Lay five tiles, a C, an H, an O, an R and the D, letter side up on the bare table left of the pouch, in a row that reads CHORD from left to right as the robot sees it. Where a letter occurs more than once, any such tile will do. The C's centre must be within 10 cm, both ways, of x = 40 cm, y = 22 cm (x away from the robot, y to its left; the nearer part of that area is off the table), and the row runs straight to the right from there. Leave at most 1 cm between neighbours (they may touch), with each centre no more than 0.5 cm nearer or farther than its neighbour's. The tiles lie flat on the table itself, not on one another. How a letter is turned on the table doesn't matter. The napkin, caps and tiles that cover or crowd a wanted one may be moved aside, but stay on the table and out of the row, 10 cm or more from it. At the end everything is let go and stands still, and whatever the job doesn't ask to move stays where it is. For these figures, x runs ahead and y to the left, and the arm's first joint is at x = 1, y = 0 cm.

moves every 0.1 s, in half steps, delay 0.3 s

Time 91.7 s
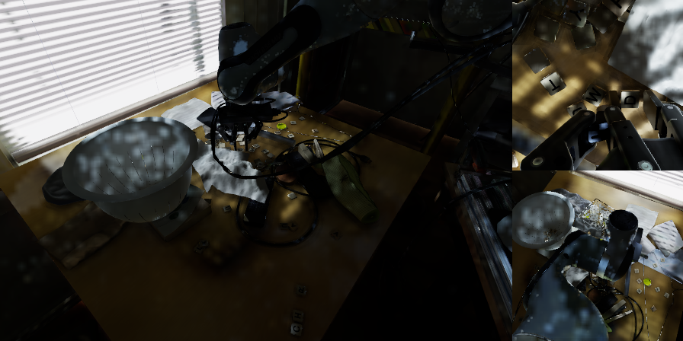C542 R489636424501600500401501483030e573514361

R495502504
R498502504
hold
hold
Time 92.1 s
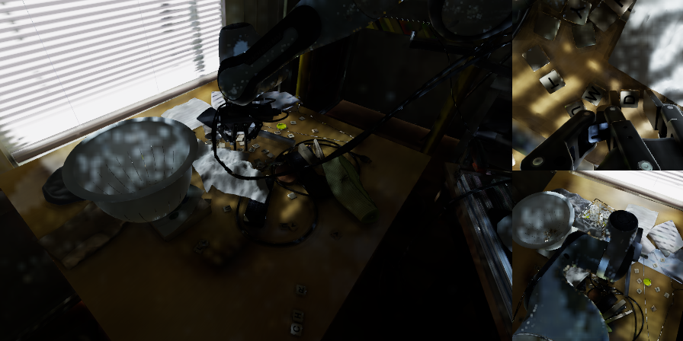C542 R489637424501600500402501481030e573514361

R500502500
R499504498
hold
hold
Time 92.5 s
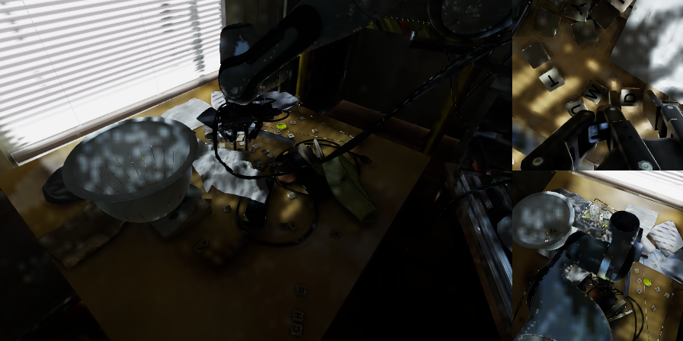C542 R489637424500600500402500481030e574515362

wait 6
R498502501502500499470
R498502501500500500470
R498502501500500500474
R498502501500500500483
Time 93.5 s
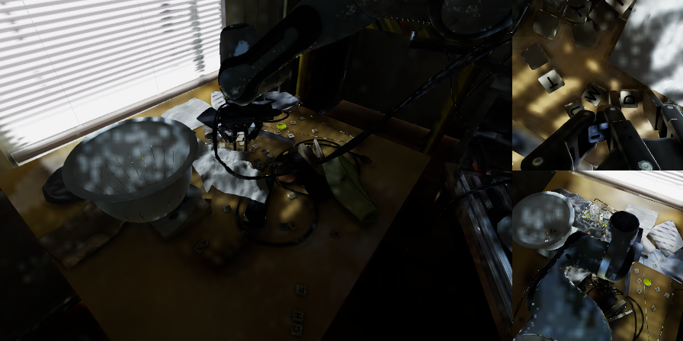C542 R489637424500600500402500481028e574515362

R498502501500500500483
R498502501500500500483
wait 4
R498490501
R498478501
R500446500
R499412498
R509376480499502498490
R520352458497504497490
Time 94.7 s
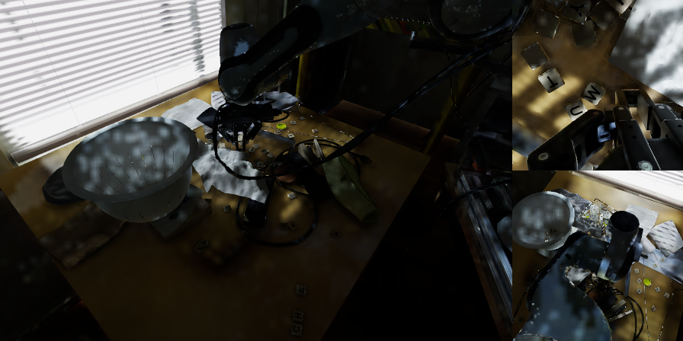C542 R488637424500600500402500481017e574514362

R538360417499510496490
R554378383498514494490
R575418342498520494490
R588450318495522494490
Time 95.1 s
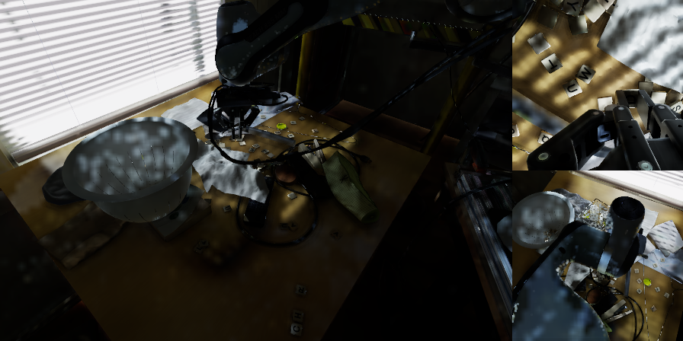C542 R486623424498600501402498481017e576507359

R597472306496526495490
R600482306499528498490
R602484309499530498490
R602484312500530500490
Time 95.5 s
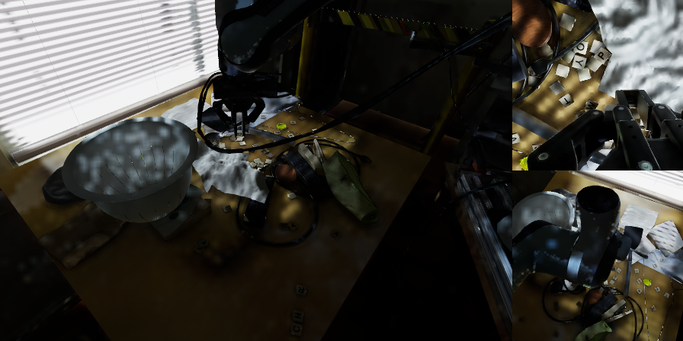C542 R490611405500600500401500488017e583492349

R600482316498532501490
R597480319498532501490
R595480320498530501490
R594480321498530501490
